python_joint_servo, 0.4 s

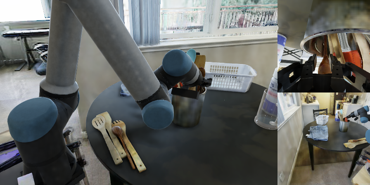R joints -229 -72 132 -190 -46 136, 568 -192 178, 82 10 -56, -16 99 -6, 28. Camera -118 -486 506, 66 60 -45, 67 -75 -3
arm.servo_j([-4.000, -1.259, 2.311, -3.319, -0.810, 2.379])
arm.gripper.move(0.028)

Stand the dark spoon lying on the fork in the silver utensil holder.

arm.servo_j([-4.020, -1.298, 2.330, -3.280, -0.799, 2.352])
